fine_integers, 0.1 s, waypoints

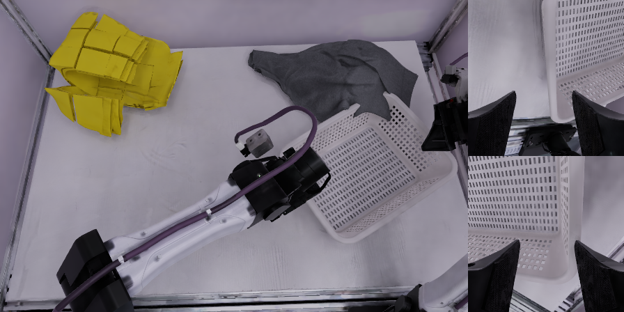R 374 -424 135, 31 41 -86, 40 -87 -27, 62. L 251 -91 151, 43 -25 -87, 39 -82 43, 64. Camera 35 32 856, 40 0 -92, -3 -100 -1
37356,-42432,13496,-26757,-4943,-5567,6249,25108,-9104,15115,26449,6821,5126,6368

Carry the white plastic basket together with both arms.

37970,-43291,13768,-25820,-5190,-6188,6385,24246,-9762,14724,27033,7220,4260,6444
